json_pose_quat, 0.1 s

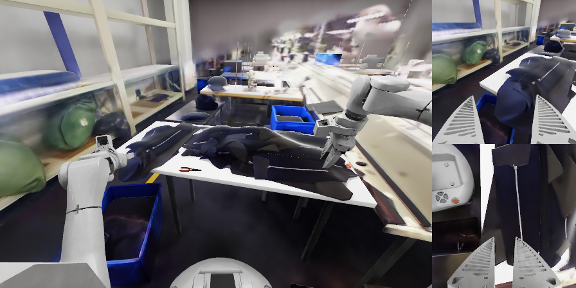R 362 -440 151, 28 -7 -96, 93 -21 29, 38. L 421 468 137, 82 36 -45, 39 -92 -2, 119. Base. Camera -235 23 582, 87 0 -50, -1 -100 0
{"right": {"position": [0.362, -0.440, 0.151], "rotation": [0.115, 0.772, 0.618, 0.090], "gripper": 0.038}, "left": {"position": [0.421, 0.468, 0.137], "rotation": [0.111, -0.836, -0.167, -0.510], "gripper": 0.119}, "base": [0.000, 0.000, 0.000]}

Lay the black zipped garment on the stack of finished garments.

{"right": {"rotation": [0.115, 0.772, 0.618, 0.091], "gripper": 0.039}, "base": [0.010, 0.001, 0.006]}
